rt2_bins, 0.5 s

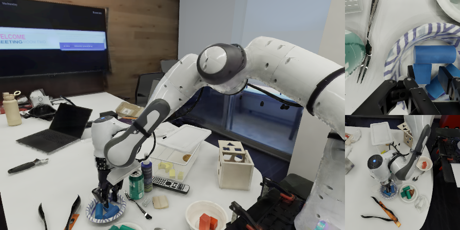R 610 318 51, -4 1 -100, -29 96 2, 40. Camera -38 571 649, 71 -62 -33, -65 -76 2

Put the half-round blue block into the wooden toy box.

0 128 128 128 128 128 127 141
